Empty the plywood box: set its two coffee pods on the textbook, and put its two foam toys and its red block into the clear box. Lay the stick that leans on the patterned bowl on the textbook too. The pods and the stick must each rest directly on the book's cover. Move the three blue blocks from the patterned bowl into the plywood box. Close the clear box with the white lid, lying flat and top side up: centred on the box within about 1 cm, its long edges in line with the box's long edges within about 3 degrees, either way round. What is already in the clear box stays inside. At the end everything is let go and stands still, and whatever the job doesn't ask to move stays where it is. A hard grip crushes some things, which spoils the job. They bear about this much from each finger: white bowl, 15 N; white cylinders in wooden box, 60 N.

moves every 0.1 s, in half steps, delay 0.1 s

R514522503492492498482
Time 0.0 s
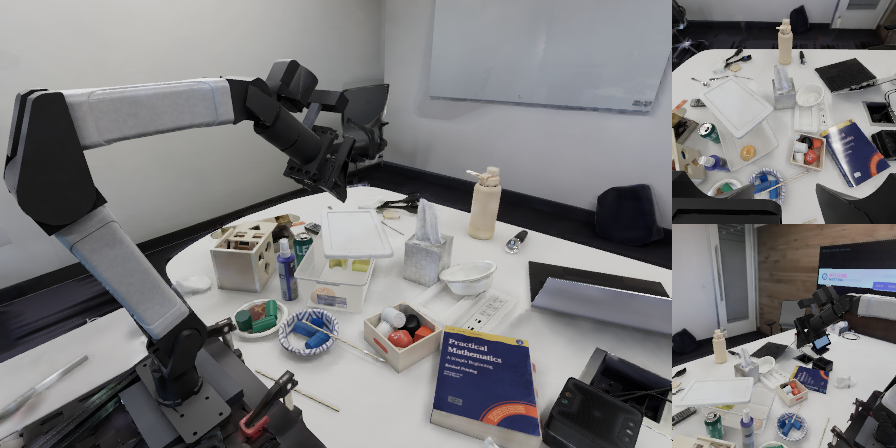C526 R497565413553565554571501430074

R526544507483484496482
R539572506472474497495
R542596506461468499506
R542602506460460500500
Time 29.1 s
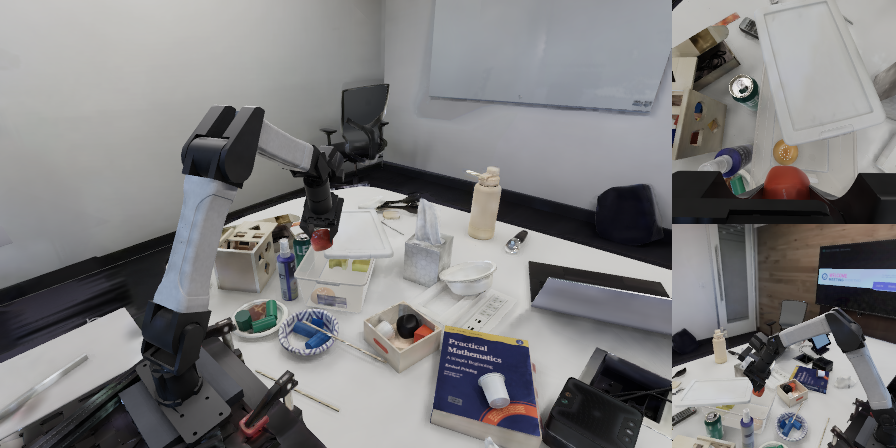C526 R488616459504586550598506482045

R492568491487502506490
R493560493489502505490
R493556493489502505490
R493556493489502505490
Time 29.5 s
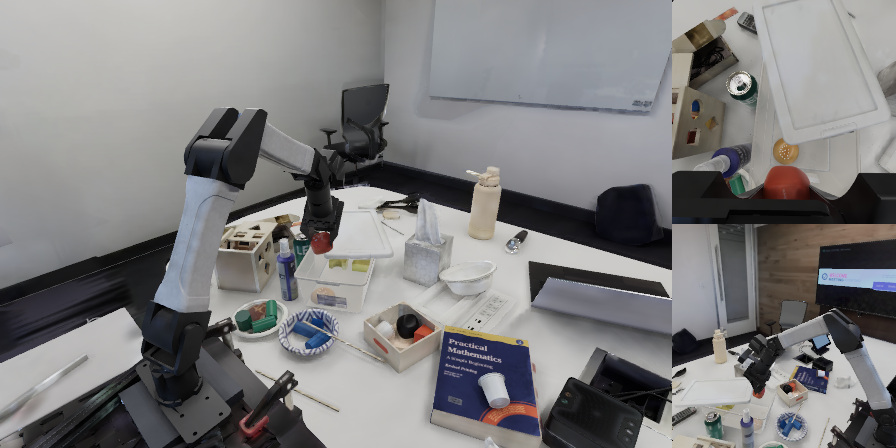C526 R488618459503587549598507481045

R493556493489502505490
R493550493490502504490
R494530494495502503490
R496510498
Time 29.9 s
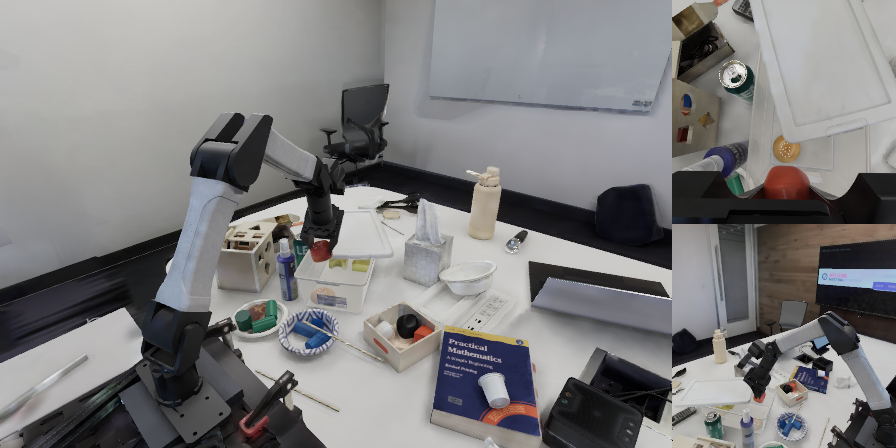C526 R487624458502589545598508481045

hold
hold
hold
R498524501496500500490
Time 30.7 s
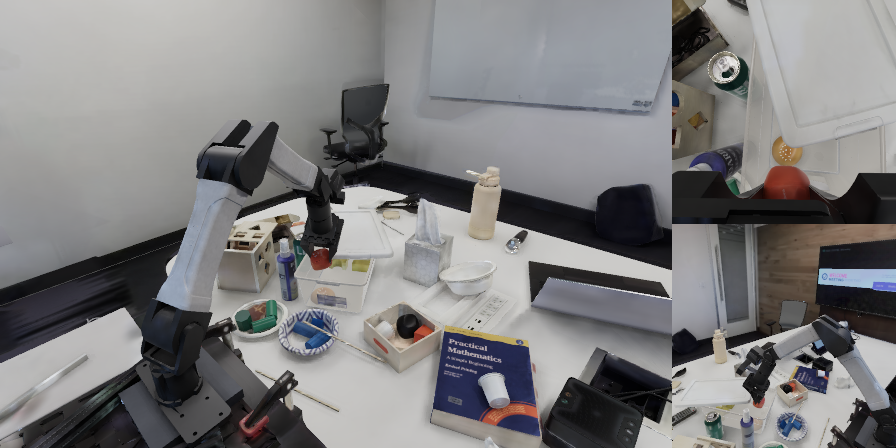C526 R487632459502590544598508479045

R497572495492502503490
R496552493492500503490
R496544493494500502490
R500536500
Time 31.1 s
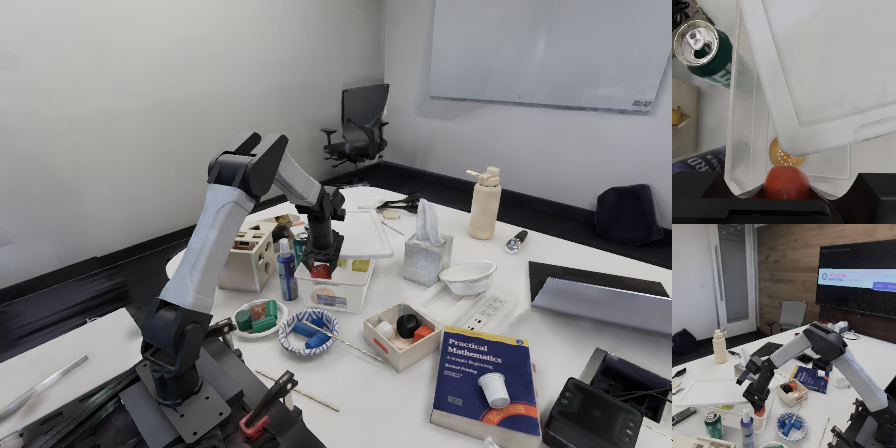C526 R486643458501592540597509478045

R500534500
R497534495497500502490
R496530493
R499524498
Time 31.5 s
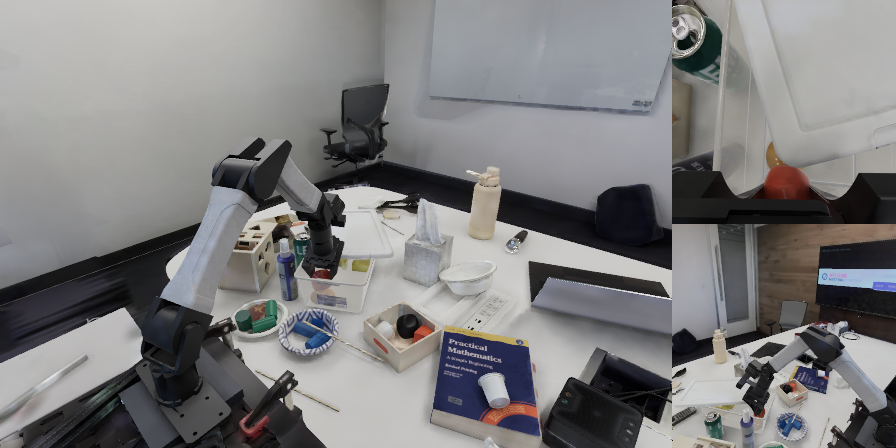C526 R486647459501592540597508478045

R502518503
R503516508502500499490
R505514511
R505514511503500498490
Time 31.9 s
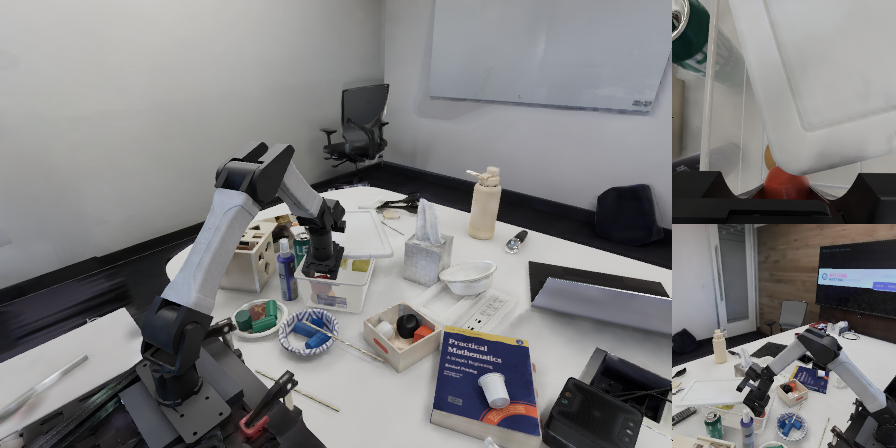C526 R486651458501592539597509478045

R504510507
R503506505
R502502503
R502502503
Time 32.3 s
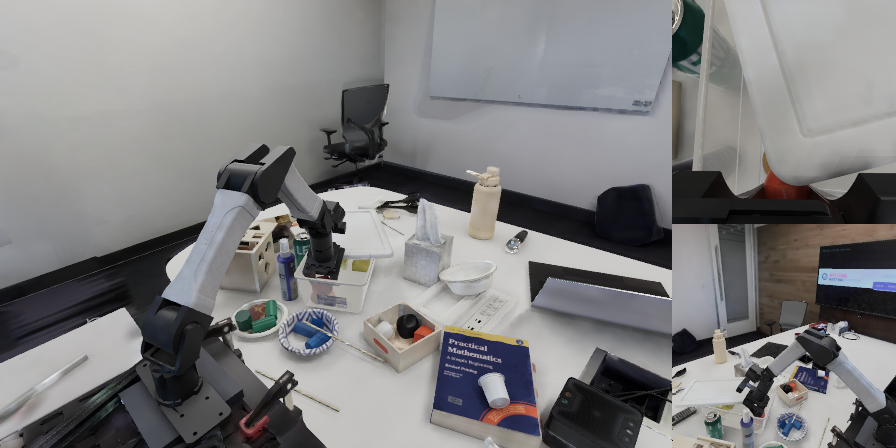C526 R487653459501592540597508478045

hold
R502502503
hold
R502498503
R503496505
R503496505
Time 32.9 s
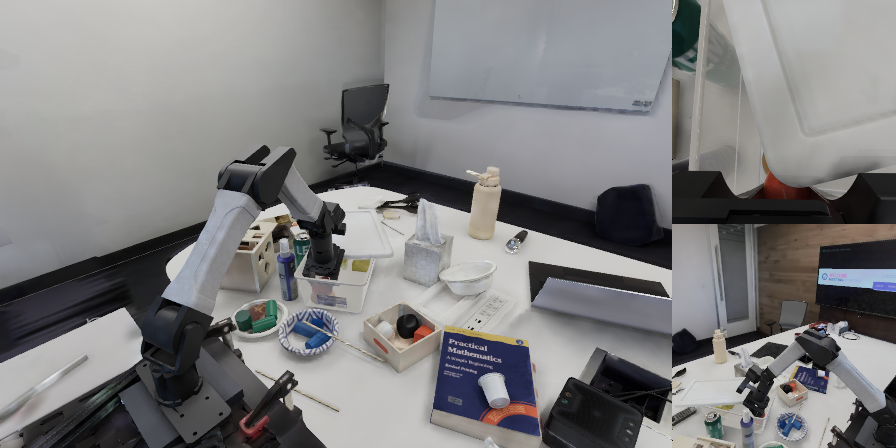C526 R486654459501592540597508478045

R503496505
R503496505
R503496505
R503496505
R503496505
R503496505
R502496503
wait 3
R501500502500500500516
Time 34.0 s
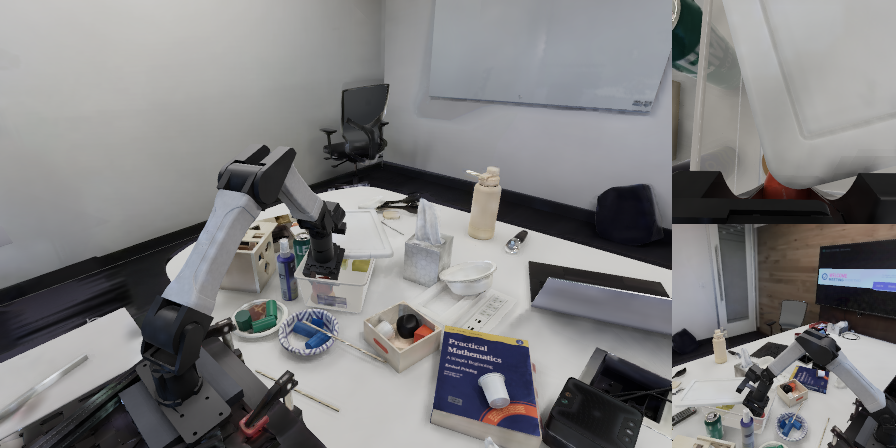C526 R487653459501592540597508478045

R501500502500500500516
R500500500500500500511
hold
R498502497
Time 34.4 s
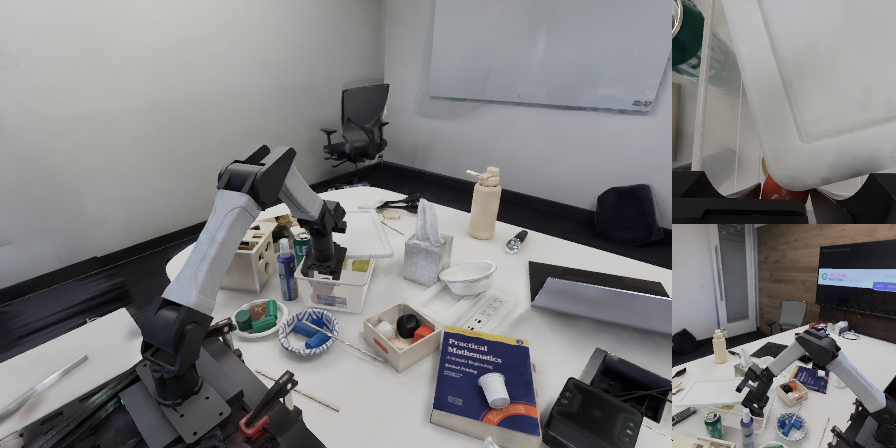C526 R487653460502591541597508478058

R498502497
R498502497
R510458508507500496500
R521416522514502489500
R529394519514506484500
R534374516513508480500
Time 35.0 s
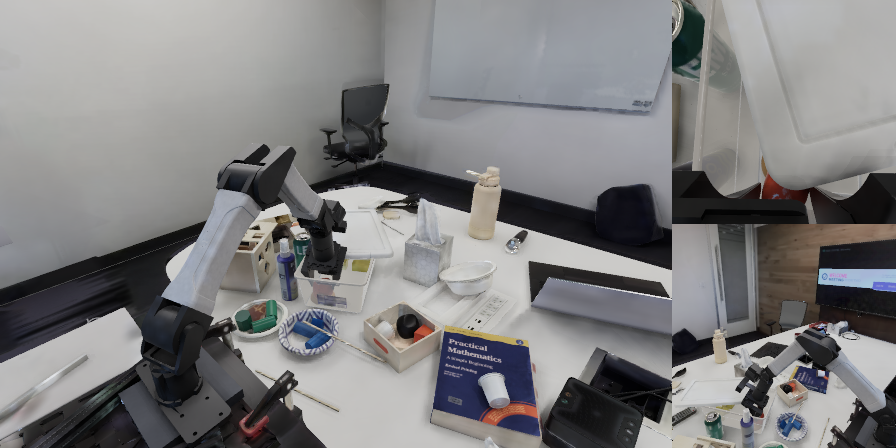C526 R488651460503591541597507478058

R532366506507520486512
R527368494503534493512
R534376486506544498500
R547376484511552498500
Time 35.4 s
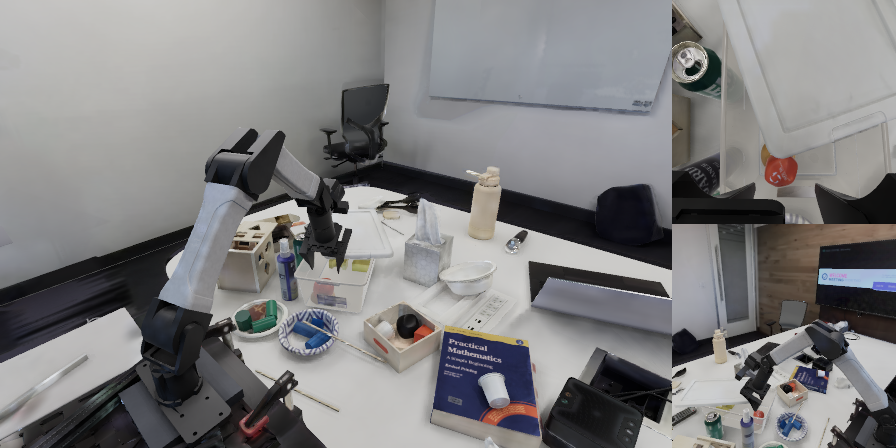C526 R490637459510591539595503470071

R558380475511554498500
R573386465511558498500
R579400457511558495500
R579410452513556494500
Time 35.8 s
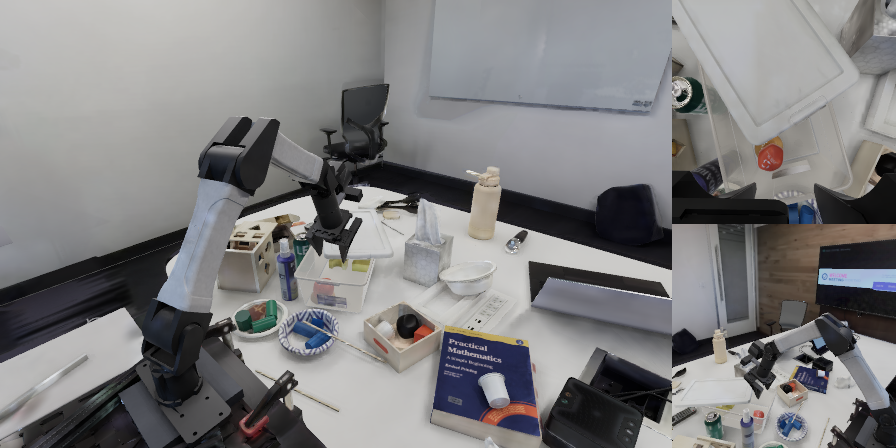C526 R496625454518592535585503447070

R555428467511540495500
R553436461510540496500
R556442454511544498500
R547446465510534496500
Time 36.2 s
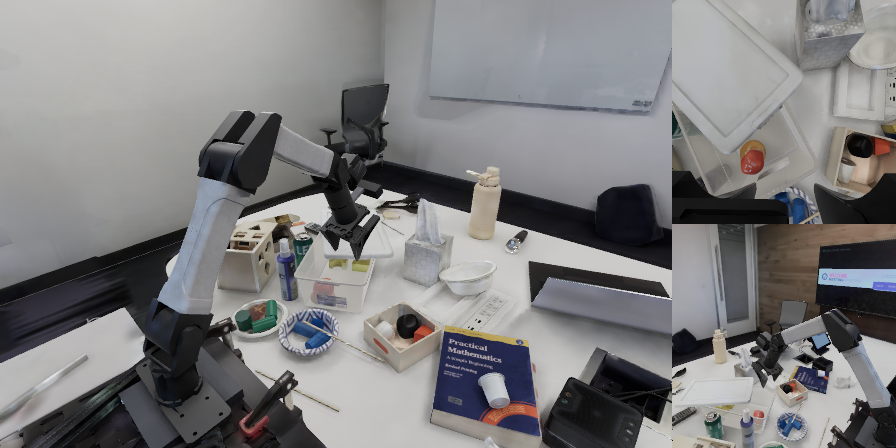C526 R505620449526591532573503432070

R557446456511538495500
R560448450513542494500
R545454459511534495500
R550468449510538496500
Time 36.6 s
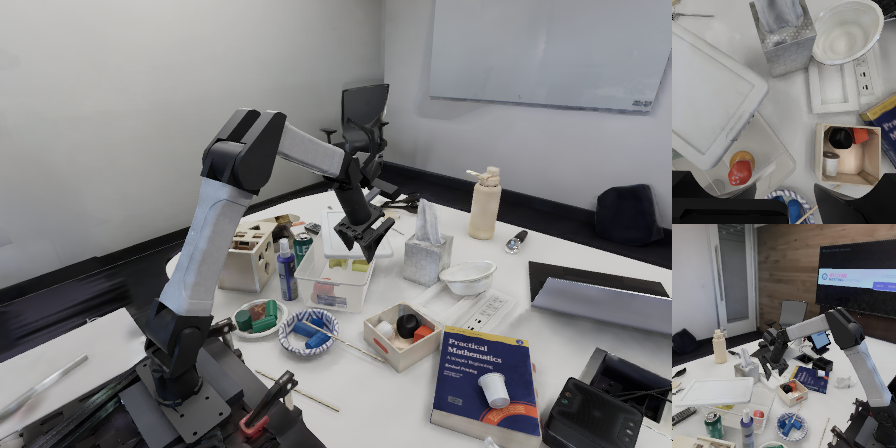C526 R514617442533590529558505418070

R550486444508540497500
R537492450506534498500
R538508445504536500500
R538522445506536501500
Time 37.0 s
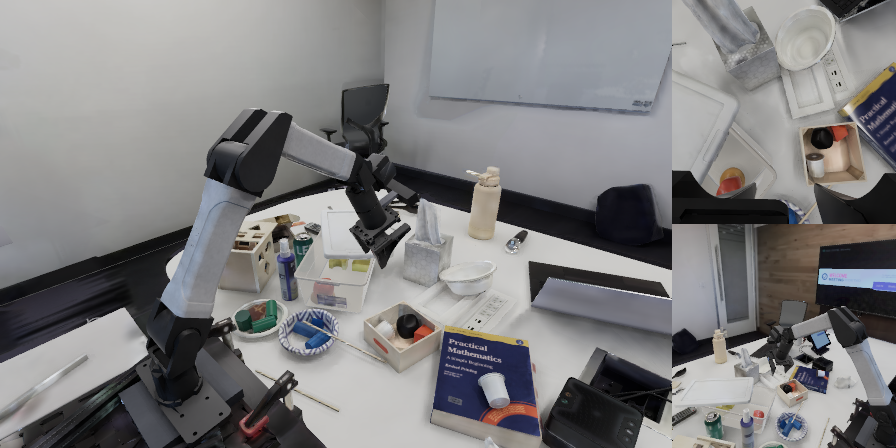C526 R522618436539589525543507410070

R532528446504534502500
R535540440502538503500
R537554439504540502500
R527556445503534505500
